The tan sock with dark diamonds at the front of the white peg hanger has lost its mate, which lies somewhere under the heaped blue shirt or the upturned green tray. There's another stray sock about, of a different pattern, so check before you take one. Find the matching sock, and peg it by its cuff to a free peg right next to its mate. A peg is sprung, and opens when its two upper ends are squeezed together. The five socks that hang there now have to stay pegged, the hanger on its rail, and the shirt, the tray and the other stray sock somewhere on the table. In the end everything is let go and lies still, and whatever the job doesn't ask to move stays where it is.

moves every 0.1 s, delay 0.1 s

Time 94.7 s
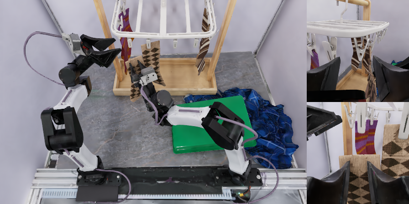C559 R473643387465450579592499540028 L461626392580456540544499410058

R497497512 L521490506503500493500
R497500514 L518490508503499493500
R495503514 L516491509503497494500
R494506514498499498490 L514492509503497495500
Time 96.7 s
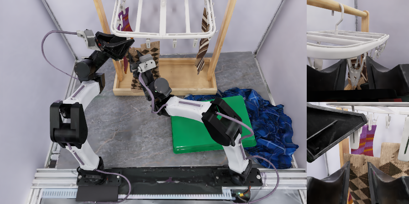C559 R472638397465450579592499540028 L474622396576446537543499410033

L500499499500500500474
R501498499 L500502500499501500483
R501498499 L500502500498501500483
R501498499 L500502500498501500483
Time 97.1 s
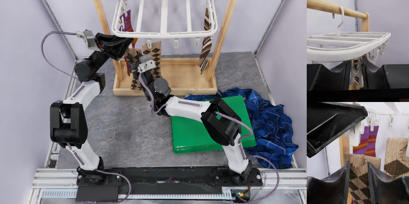C559 R472640397464451579591499541028 L474621396575445536544500410018

R501498499 L500502500
R501498499 L500502500
R501498500 L500502500
R501498499 L500502500
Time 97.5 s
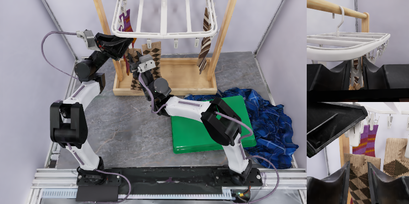C559 R472640397464451579591499541028 L474621396575445536544500410018

R501498499
R501498500 L500502500
R501498500 L501502500
hold
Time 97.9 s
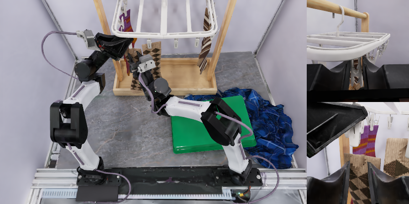C559 R472640397464451579591499541028 L474621396575445536543499410018

hold
R501498500
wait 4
R499497499
R497495499501499499490
R495493498501498499490
R493493498502497498490
R494496498501497498490
R494500499500498497490
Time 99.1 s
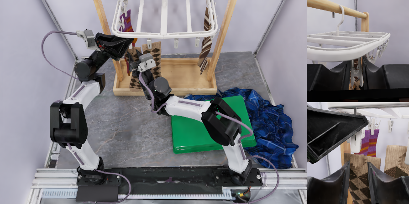C559 R471637397464448578591499542028 L474621396575445537543499410018

R496503500499499497490
R496503500
R497503500
R497503500
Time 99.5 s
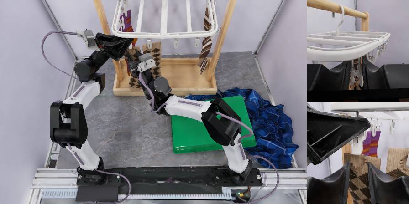C559 R471636396463448577590499543028 L474621396575445537543499410018

R497503500
R498501500
hold
hold
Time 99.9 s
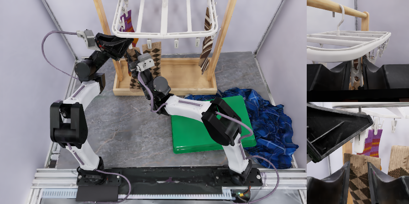C559 R470638397462450578590498543028 L474621396575445537543499410018

R500498499
R500498499
R500498499
R501498499
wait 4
R501498496502499502490
R503496494504498503490
R503496492505498504490
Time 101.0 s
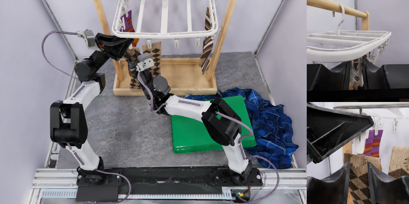C559 R470637397461450577590497543028 L474622396575445537543499410018

R503498494504498503490
R502503495502499502490
R501507498
R501509498
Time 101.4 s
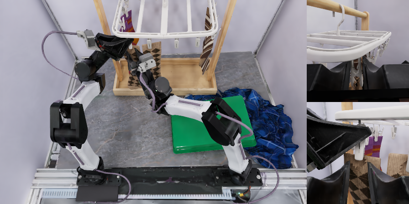C559 R471634395462445574590499544028 L474622396575445537543499410018

R501511499
R501511500
R500511500
R500508500
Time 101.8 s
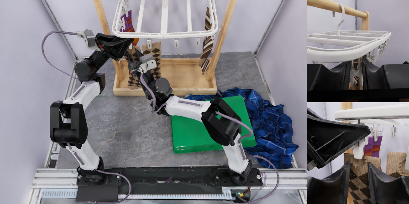C559 R471635395463445574590499544028 L474622396575445537543499410018

R500504500
R500502500
hold
hold
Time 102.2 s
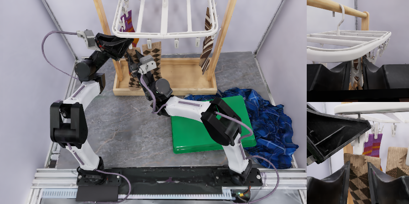C559 R471636395462445575590499545028 L474622396575445537543499410018

hold
R500497500
R500493500501500501490
R500489501
R499486501502500502490
R499482501502500503490
R499479500502500503490
R499479501502500503490
R499482501502500503490
R499486501
R499488501
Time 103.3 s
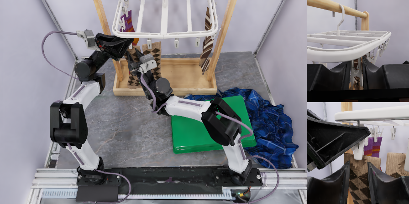C559 R471634395463444574590500545028 L474622396575445537543499410018

R499488501
R499488502
R499490501
R499494501
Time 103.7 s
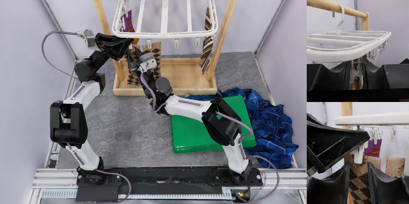C559 R471631395464443573590500545028 L474621396575445537543499410018

R498501501
R498502501
R499503501
R499502501
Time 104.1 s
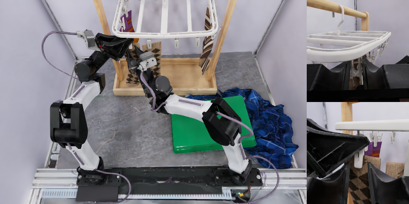C559 R471630395464442573590501545028 L474621396575445536543499410018

R499502501
R499502501
R499502501
R499502501
R499502501
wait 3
L500500501500500500514
L500500500500500500512
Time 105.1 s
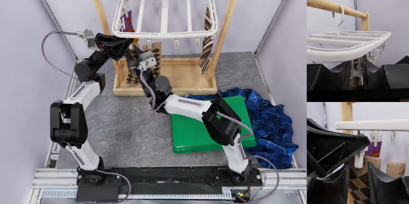C559 R471630395464442573590500545028 L474621396575445536543499410018

L500500500500500500511
hold
hold
hold
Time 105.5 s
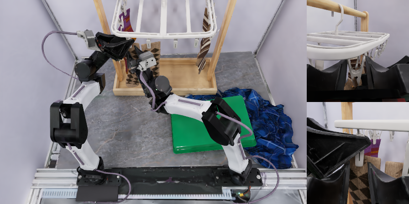C559 R471631395464442573590500544028 L474622396576445536543499410030

hold
L497500500500499500518
L494501498500499500518
L488504495500499500513
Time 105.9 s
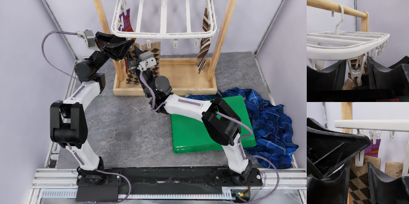C559 R471631395464443573590500544028 L474622396575445537543499410041

L483506490
R501499499 L473508483500499503500
R501500499 L467508477499497505500
R501500499500500500509 L464506470499496507500
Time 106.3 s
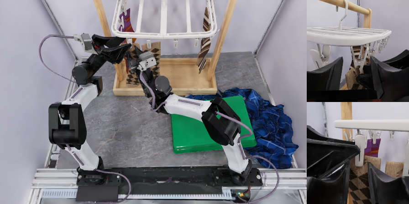C559 R471631395464443574590500544028 L470625396575447540545496411048

R501501499 L464503465500495509500
R501502499 L468503467500495509500
R501503499500500500514 L468509471498494510500
R501504499500500500512 L468514474495494510500
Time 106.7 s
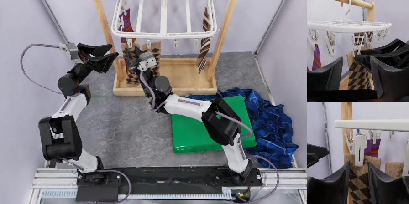C559 R471631395464442573590500544030 L456628386575453547552499415048

R501505499499500499509 L467517477493494510500
R504511493 L478513484494497507500
R507517487 L491508491496500504500
R516521478496501497500 L500506498496502502500
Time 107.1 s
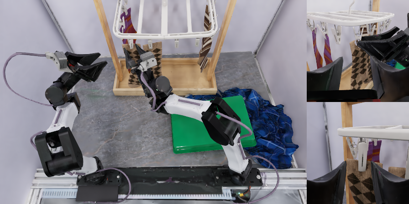C559 R471630395464441573589501545041 L447630380575461554559501419048

R524515468494501496500 L500506500497501501500
R534500460492501497500 L500504501
R540489459491502498500 L499502501
R540490464489502497500
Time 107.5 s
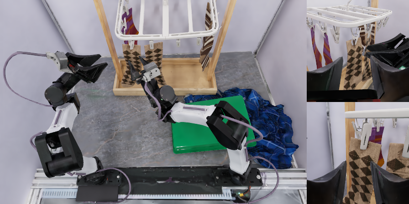C559 R476639386459449576589497546041 L447632379576464554558500418048

R529500477490502497500
R521515484488502494500
R514526488487502492500
R513531488486502490500
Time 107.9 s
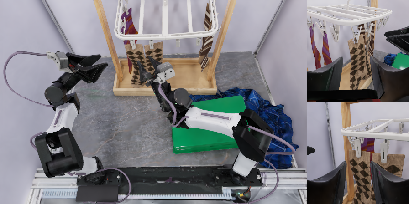C559 R485631378460451577589501546041 L447632379576464554557500418048

R514523487489502492500
R515516488491502494500
R514515490492502495500
R511518492492502495500
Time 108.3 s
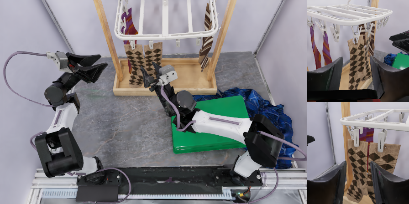C559 R488633374458458581589499546041 L447632379576464554558500418048

R510519493492502495500
R510519493492502495500
R511518492493502495500
R510516494494502496500
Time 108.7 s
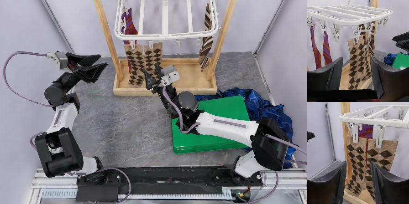C559 R490634372457462582589499546041 L447632379576464554558500418048

R508515496495502497500
R506515498495502497500
R505516499495502497500
R505516498496502497500
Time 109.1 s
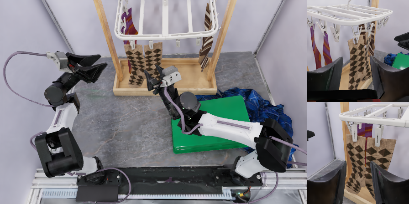C559 R491634371457464582589499546041 L447632379576464554558500418048

R505514498496502497500
R505511498497502498500
R504505499
R503502500
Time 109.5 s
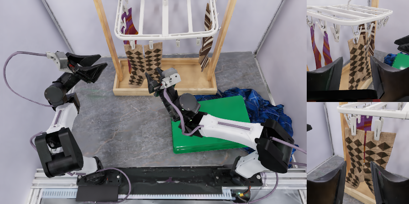C559 R492638371457467584589498545041 L447632379576464554558500418048

hold
hold
hold
hold
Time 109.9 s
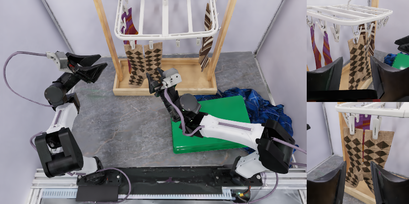C559 R492638371458468585590499544041 L447632379576464554558500418048

hold
hold
hold
hold
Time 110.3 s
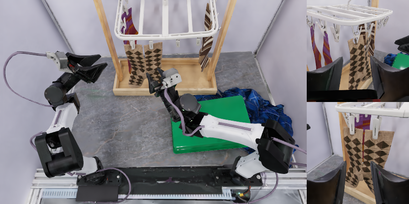C559 R492638371458468585590499544041 L447632379576464554558500418048

hold
hold
hold
hold
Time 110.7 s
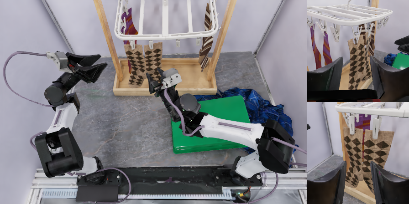C559 R492638371458468585590499544041 L447632379576464554558500418048

hold
hold
hold
hold
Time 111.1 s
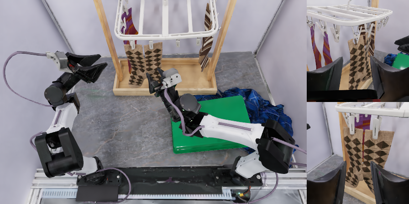C559 R492638371458468585590499544041 L447632379576464554558500418048

done
